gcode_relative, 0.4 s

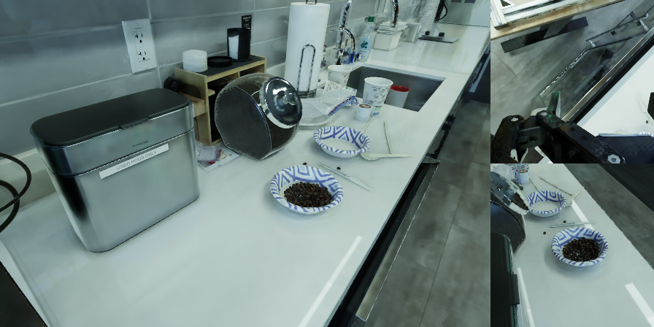R 262 -144 295, -17 32 -93, 32 91 25, 84. Camera 81 566 406, 74 -38 -55, -45 -89 1

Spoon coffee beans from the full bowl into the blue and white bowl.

G91 G1 X24.7 Y5.0 Z-20.3 A0.6 B2.5 C-11.2 S84.4
